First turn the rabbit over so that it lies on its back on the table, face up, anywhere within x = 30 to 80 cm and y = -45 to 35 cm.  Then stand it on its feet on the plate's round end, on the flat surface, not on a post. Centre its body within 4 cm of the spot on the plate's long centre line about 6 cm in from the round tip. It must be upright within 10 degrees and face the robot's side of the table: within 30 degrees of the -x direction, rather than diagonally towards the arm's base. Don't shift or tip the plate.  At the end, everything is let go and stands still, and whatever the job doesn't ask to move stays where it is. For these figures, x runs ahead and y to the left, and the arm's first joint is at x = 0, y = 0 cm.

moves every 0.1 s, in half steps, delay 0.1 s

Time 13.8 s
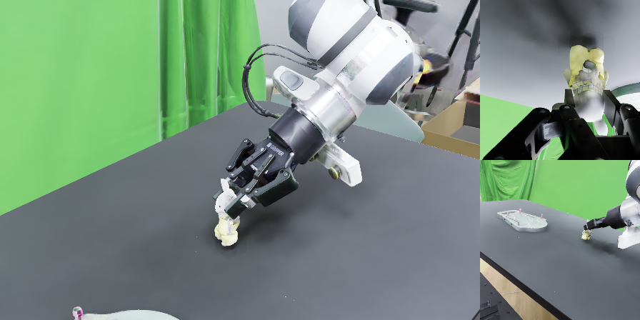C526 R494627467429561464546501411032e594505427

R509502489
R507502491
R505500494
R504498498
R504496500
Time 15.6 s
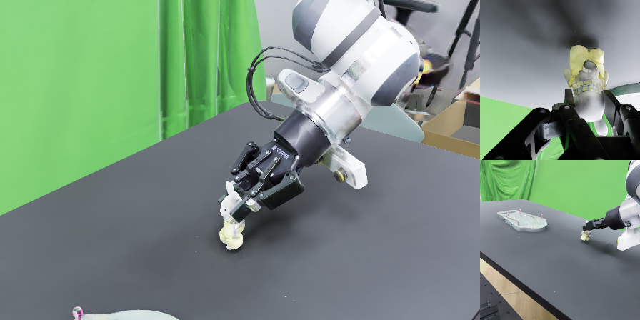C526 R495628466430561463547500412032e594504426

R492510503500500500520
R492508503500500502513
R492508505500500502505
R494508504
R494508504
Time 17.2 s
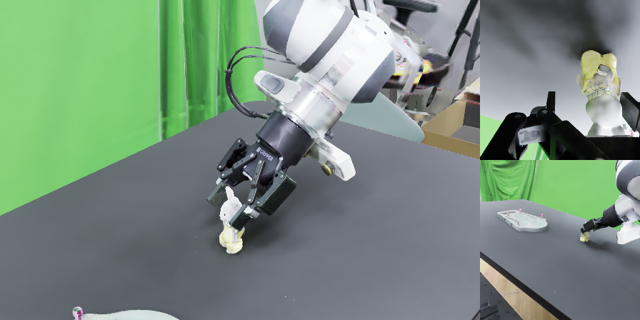C526 R492632468441574469548502412065e585501424

R527486490529502441500
R531486489529504443500
R533488491527504443500
R533488491527506445500
R529490491528506447500
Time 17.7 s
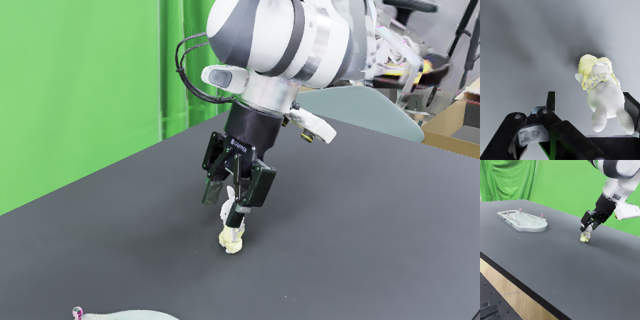C526 R492632468471594483551500414065e567492413

R527490492530506449500
R525492492530506451500
R525492492528506451500
R525492492528506451500
R528490494526508450500
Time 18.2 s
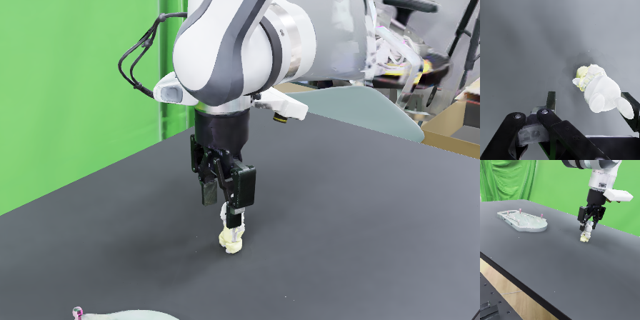C526 R493632468502600502552501415065e552489403

R526490498526508450500
R524492500526508450500
R520498504528508449500
R521504506528506449500
R519508508530506449500
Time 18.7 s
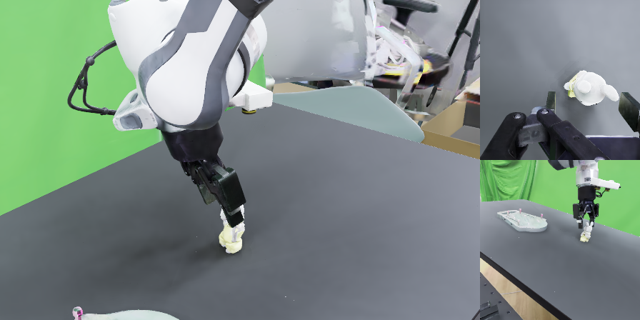C526 R495629466531593519552500415065e541491394

R517510511530506449500
R517508513530506449500
R515508515532506449500
R513508515523506464500
R513508515516506477500
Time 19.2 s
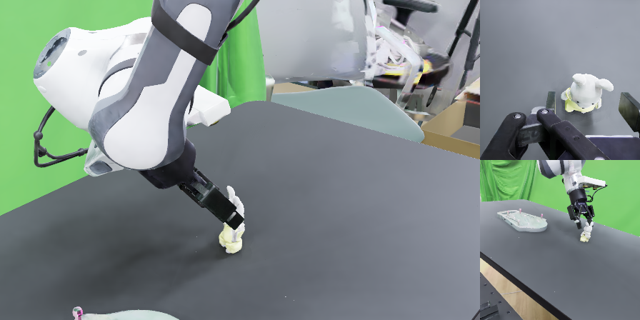C526 R495629466558574535552499415065e529499389

R515506515509506487500
R521502514505506494500
R521500510504506496500
R521500506504506496500
R516502501502506498500
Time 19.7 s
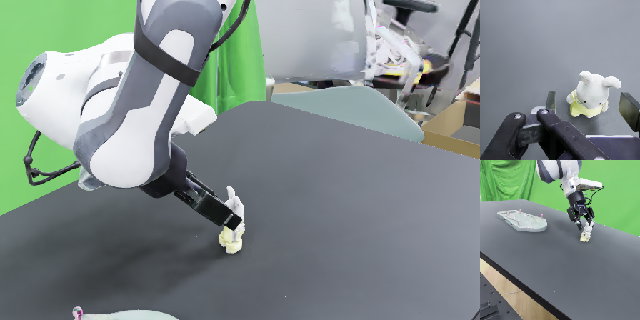C526 R496629468562570537551500414065e526503389

R510504499
R506506499
R502504498
R500504496
R498502496
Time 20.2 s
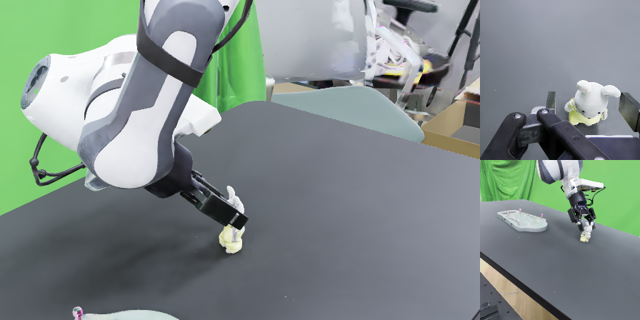C526 R498630468563569536550500413065e526503389

R498500496
hold
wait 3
R506498501500502500500
R510498501500504500500
R510498501500504500460
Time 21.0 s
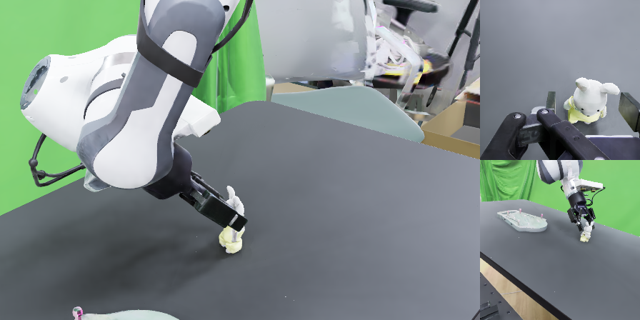C526 R498630468563569535549500413065e526503390

R506498499500504500460
R504498498500502500460
R500500496500502500460
R500500496500500500460
R500500496500500500466
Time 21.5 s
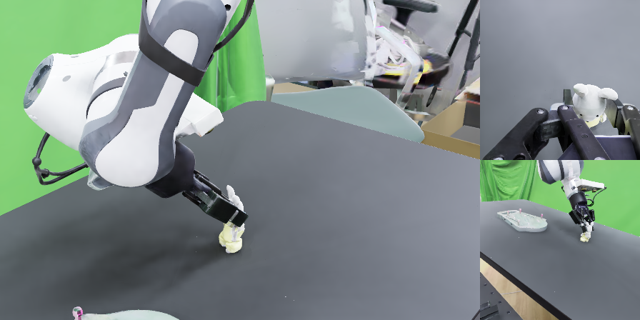C526 R499630468564569535548500412032e526503390

R500500498500500500468
R500500498500500500468
R500500498500500500468
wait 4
R498484494493496511490
R497470492486492521490
R495466488479486534490
R499468486472482545490
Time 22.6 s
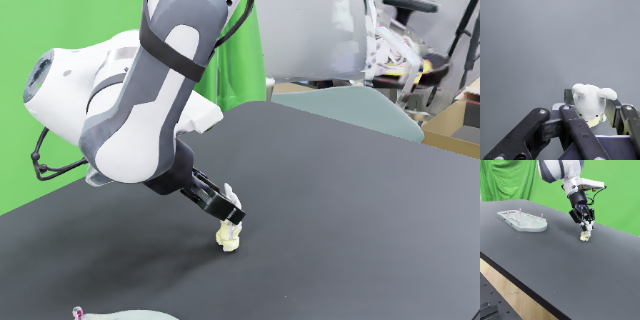C526 R497629468561571535549500413032e528501390

R504474482466480549490
R508480479464480549490
R508488475464478549490
R504492476466478547490
R502496474466478547490
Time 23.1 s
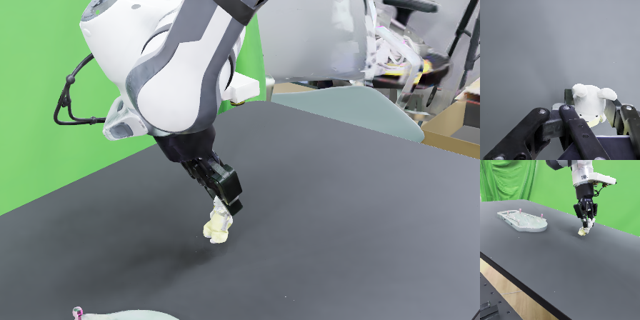C526 R496626467536590524558499418032e541490393

R500496476466478547490
R498496478466476545490
R499496484468476545490
R499498486468478545490
R499500488468478543490
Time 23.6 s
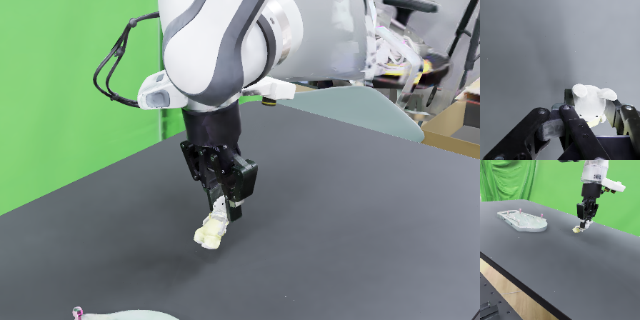C526 R495627463506600501568496427032e553486399

R499502492468478543490
R498506494467478541490
R498514494465478539490
R495520492463478537490
R490524497461480537490
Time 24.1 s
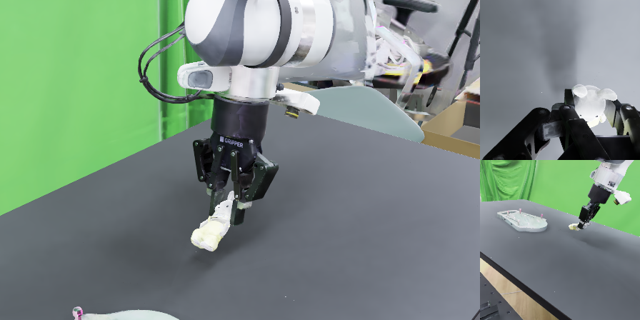C526 R495628459484596477577497436032e563488407

R486526501459480538490
R484532503459480536490
R483536507461482535490
R483532511470486529490
R483530513480492522490
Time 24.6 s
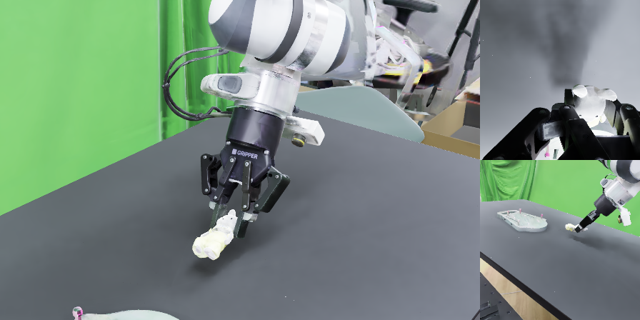C526 R495633457472583452584497446032e569497419

R485526511485494517490
R487520509489494513490
R491518509491496513490
R493518509491496511490
R497520510491496511490
